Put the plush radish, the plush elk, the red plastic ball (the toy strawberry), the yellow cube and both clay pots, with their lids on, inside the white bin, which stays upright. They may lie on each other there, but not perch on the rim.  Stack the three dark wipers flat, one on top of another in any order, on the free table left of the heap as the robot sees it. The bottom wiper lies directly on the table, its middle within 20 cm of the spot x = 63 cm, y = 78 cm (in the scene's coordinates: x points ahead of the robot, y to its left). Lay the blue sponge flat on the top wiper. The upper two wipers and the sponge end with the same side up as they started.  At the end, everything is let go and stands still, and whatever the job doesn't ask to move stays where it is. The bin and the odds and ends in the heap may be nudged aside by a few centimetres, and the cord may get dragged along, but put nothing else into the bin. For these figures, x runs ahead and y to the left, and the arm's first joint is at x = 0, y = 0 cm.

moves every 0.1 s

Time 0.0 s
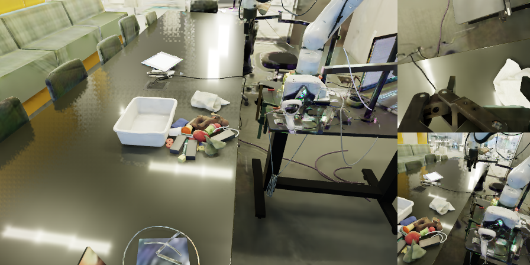C534 R573609652509599512465515408088e668510590

R496503493500499500460
R491506485499497501460
R482512470499494502462
R473517457498492503472
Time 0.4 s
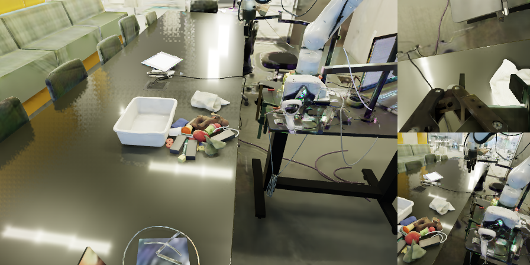C534 R570611648508599512468514406059e668510591

R465522443498490504482
R460526434497489504492
R457529429497488504500
R456530427497488504500
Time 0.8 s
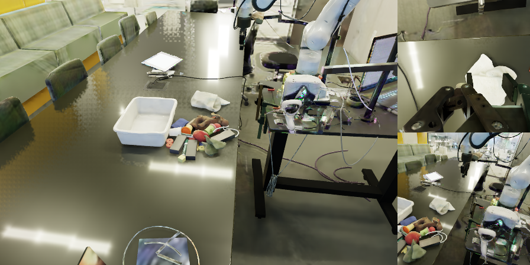C534 R559618628503599511481512403045e665509592

R456530427496488504500
R455530427496488504500
R455531428496488504500
R454530428496488504500
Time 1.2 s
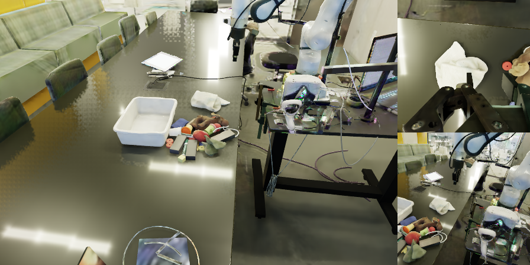C534 R547627606497600509495508400045e655507594

R452530427496488504500
R450529427496488503500
R449530426496488503500
R449530426496488503500
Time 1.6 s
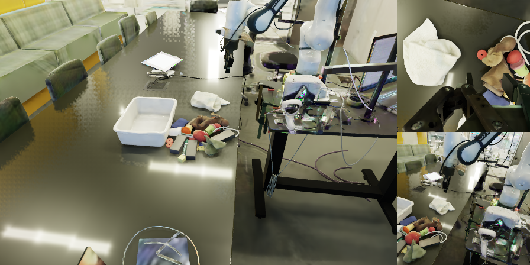C534 R535635584491599505510506401045e640507593

R449531425495488503500
R448532425495488503500
R448532425496488503500
R447532426497487503500
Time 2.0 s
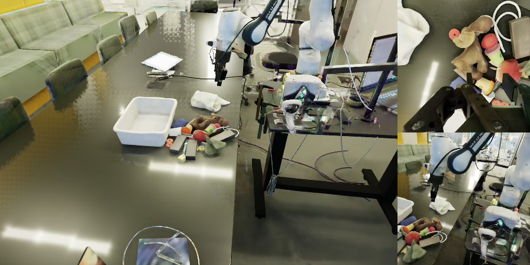C534 R522643562487599499523502403045e622511590

R446532426497487503500
R446533426497487503500
R445533426497487504500
R445534426497487504500
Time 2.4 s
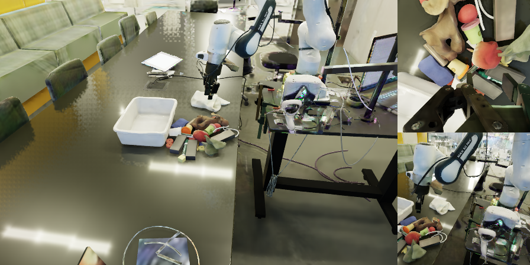C534 R510651540484599494537501407045e605519585

R445534425498487504500
R445534425498487504500
R445534425497487504500
R445534426497487504500
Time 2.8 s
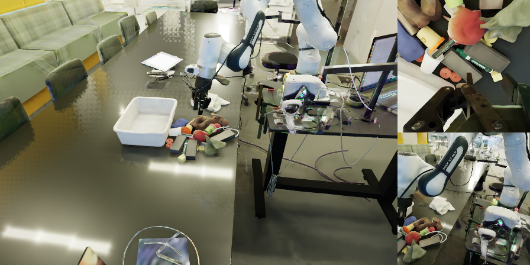C534 R497660517482598489549500413045e591532577

R449531434498487504500
R454528442499488503500
R463523457500491502500
R471517468500493502500
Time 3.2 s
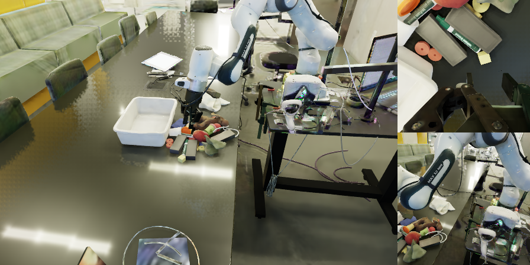C534 R487667500479597484558499418045e581545571

R480511482501495501500
R487506491502496500500
R492503497502497500500
R495501499502498499500
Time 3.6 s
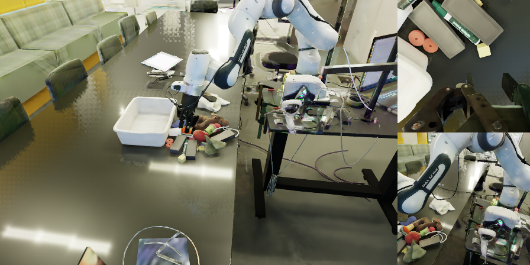C534 R483669497479596483560499420045e579550569

R497501500
R498501500
R498501500
R499502500
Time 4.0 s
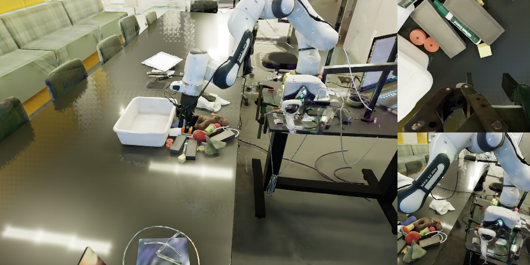C534 R483669497480597484561500420045e579551569

hold
hold
hold
hold
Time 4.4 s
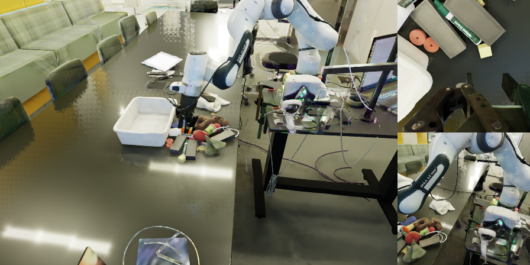C534 R482670497480597484561500421045e578552569

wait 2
R500508498500496500500
R499517495500493500500
R497535490500487500500
R494550486499482500500
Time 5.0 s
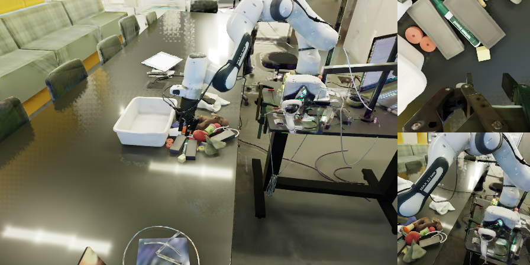C534 R483674495482597484568501427045e577556568

R490561483499479500500
R487565481498478501500
R485561482498485501500
R484556483498491501500
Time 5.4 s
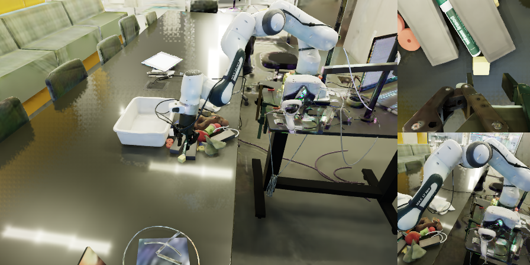C534 R483690492486597481580500440045e572569567

R485544486498496501500
R486535487
R488527487
R490523488
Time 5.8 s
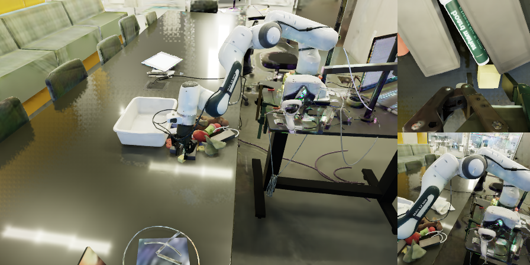C534 R480704490487597479582499443045e571584565

R495514491
R499506495
R500501496
R499498497
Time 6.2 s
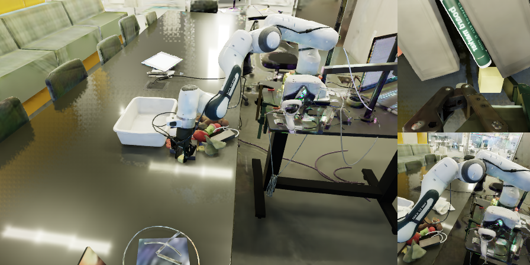C534 R479706489487597479582499443045e571588564

R500498497
R500499497
R501499497500500501460
R501499497500500501460
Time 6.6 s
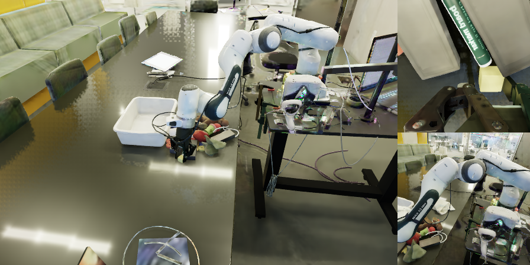C534 R479706489486597479582499443037e571588564

R501499497500500501460
R500499498500500501468
R499499499500500501475
R499499500500500501475
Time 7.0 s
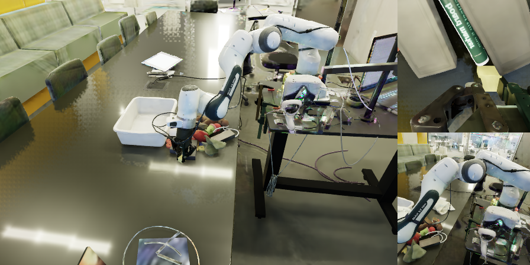C534 R480706488486597479582499443025e571588564

R498500501500501501475
hold
hold
hold
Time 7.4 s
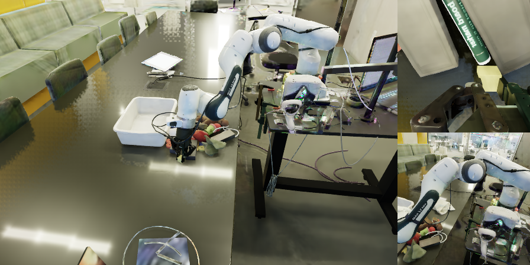C534 R479706488486597479582500443025e571588564

hold
hold
hold
hold
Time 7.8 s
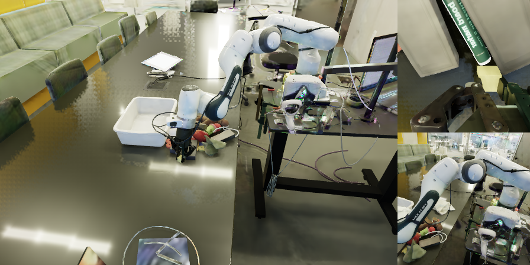C534 R479706488485597479582500443025e571588563

hold
hold
R501490501
R501481501
R501464502500502500490
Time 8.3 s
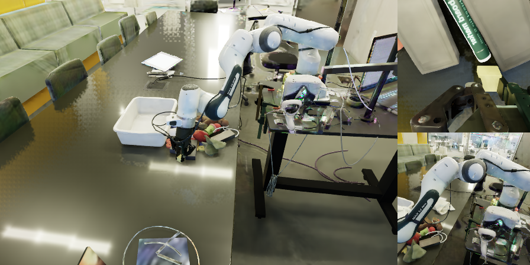C534 R479704487485596479582500442025e571586563

R502451503500504499490
R502435509500508499490
R503424516501512498490
R499432541501516497490
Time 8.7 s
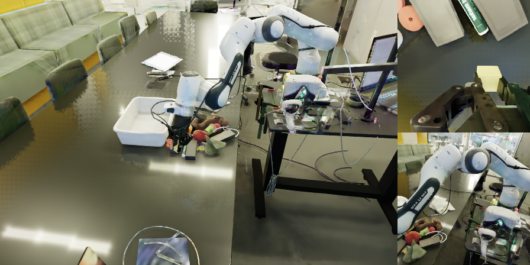C534 R475686487480596479576502435025e572574565

R496443563501519496490
R493463583501519495490
R491478592500519495490
R490487592500518495490
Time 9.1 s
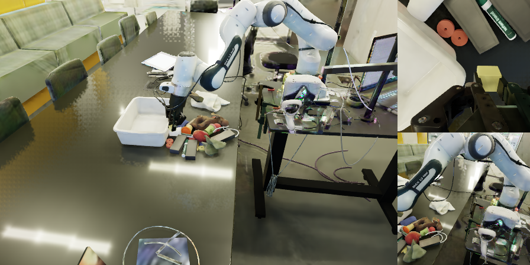C534 R468674511477596485561503421025e573560573

R488490587499517496490
R486489581498516498490
R485488578497516498490
R484487577497516499490
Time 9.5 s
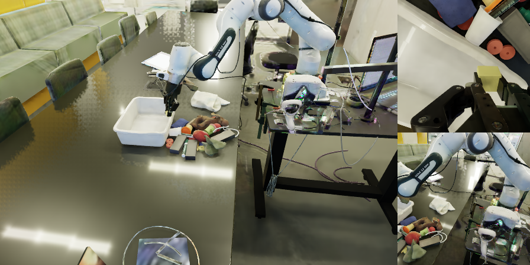C534 R460672539476597490546502411025e573555583

R482487576497516499490
R481489575498516499490
R480492572498516499490
R481506558497514498490
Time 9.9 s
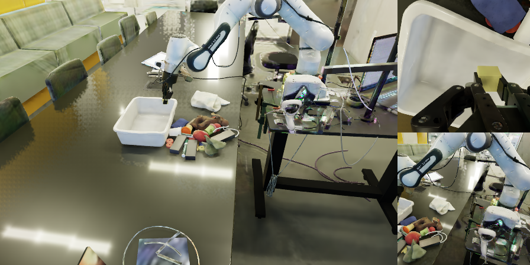C534 R453669565473596495529503404025e572554591

R480518544497511498490
R480536524497506498490
R480549509497503498490
R480559498497501498490
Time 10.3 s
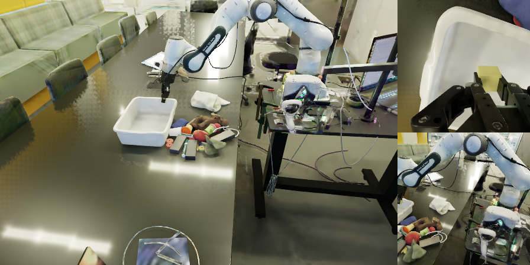C534 R449676576474596497522503402025e569561594

R479562493497500498490
R478560492
R478557491
R481548492
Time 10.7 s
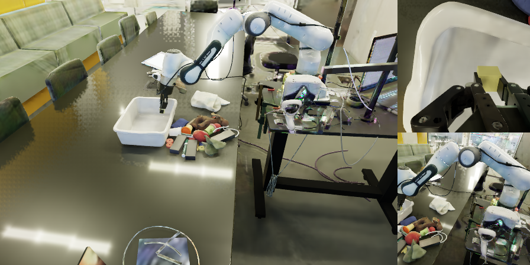C534 R445693575474597496520501402025e565576593

R484540494
R488532495
R491527496
R493519497
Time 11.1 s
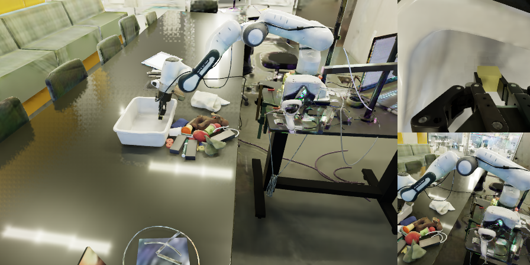C534 R443702575474596496520501402025e564587592

R495513497
R496508498
R498505498
R499505498499498498490
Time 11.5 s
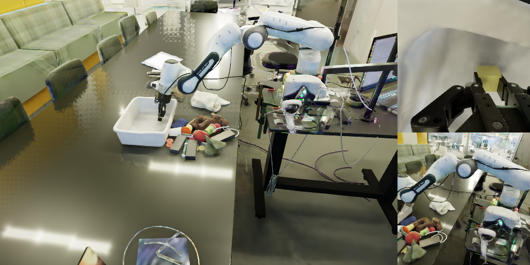C534 R443704575474597496521501402025e565591592

R498503498
R497502498
R497500498
R498499499
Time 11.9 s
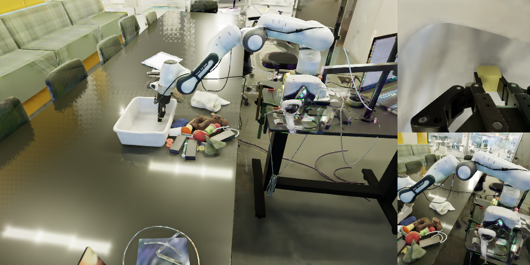C534 R442705574475597495522501402025e565593592

hold
hold
hold
R502499499
hold
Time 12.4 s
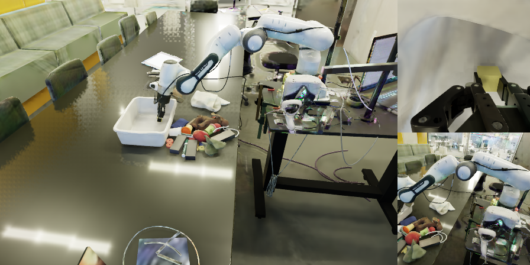C534 R442704574475597495522500402025e565593592

hold
hold
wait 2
R502500501500500500514
R502500501500500500509
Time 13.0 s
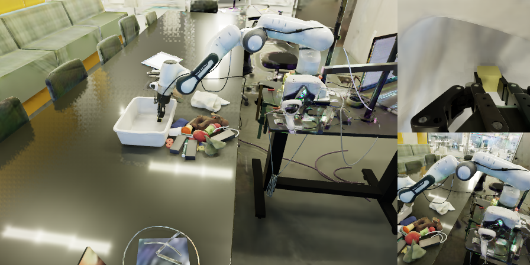C534 R442704574475597495522500402029e565593591

R501499501500500500509
hold
hold
hold
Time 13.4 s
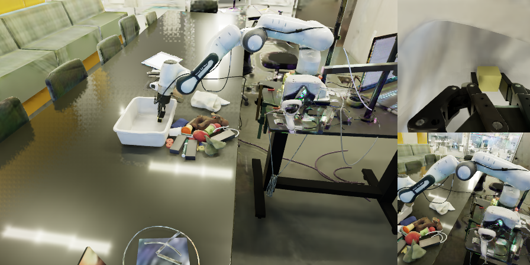C534 R442705574475597495522500402034e565593592

hold
hold
hold
hold
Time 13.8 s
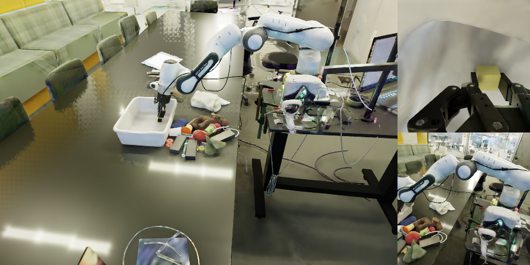C534 R442704574475597495522500402034e565593592

hold
R500492501
R501483501
R503467501
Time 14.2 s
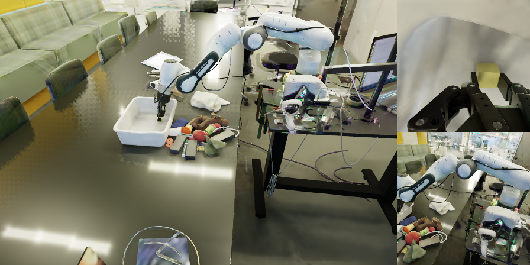C534 R442702574475597494522500402034e565590592

R506454501
R510438501
R515426501
R536431493500498499533
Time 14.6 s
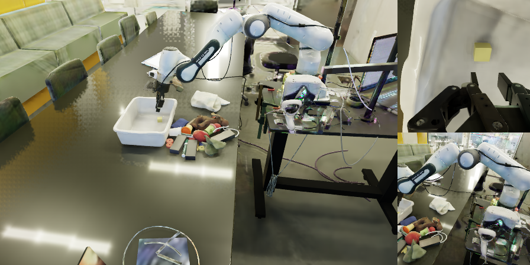C534 R441685574473596494523500403036e566575593

R556441484500495498533
R577466475500492498529
R590486470501490498520
R597502469501488498510
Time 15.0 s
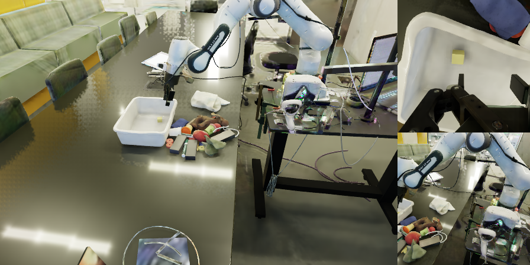C534 R455673566474596491529499404066e572554594

R597508469502488499500
R593506470502488500500
R588503471502488501500
R584500470501488502500
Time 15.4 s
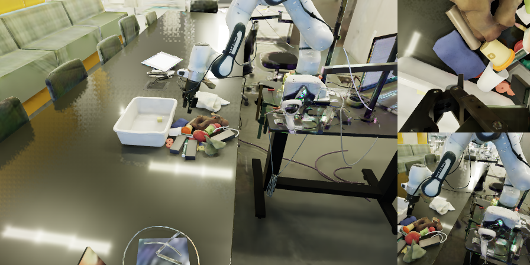C534 R486678554476596487543498410067e581540591

R581499469501489502500
R579498468501489502500
R576498467501490502500
R573499468501490502500
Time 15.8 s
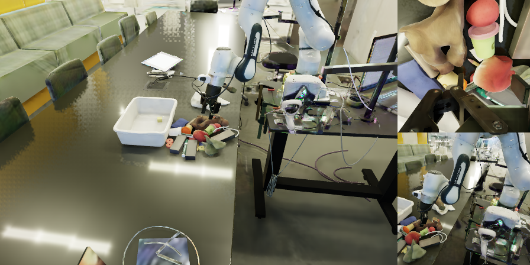C534 R513681543478596483555498416067e587532586

R569499469501490503500
R557502473501492503500
R546505475501493503500
R525508481501496503500
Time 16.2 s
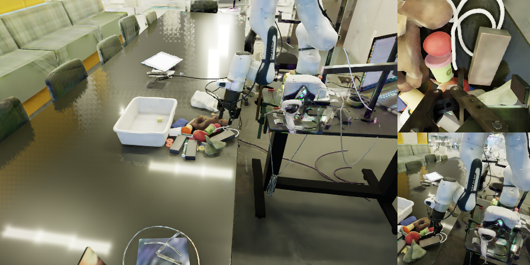C534 R535683535479596481563498423067e593529578

R507511486
R493508492
R485506496
R483504497
